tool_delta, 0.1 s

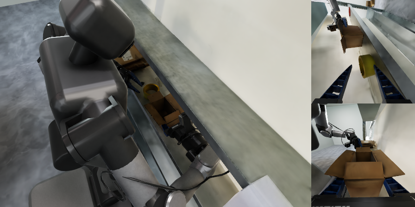R 63 743 540, -52 14 84, 85 0 53, 82. L -92 770 757, 78 34 -53, -28 94 19, 64. Camera 825, 0 77 64, 100 0 0

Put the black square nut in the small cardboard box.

R500500500500500500486 L500499484500500500501
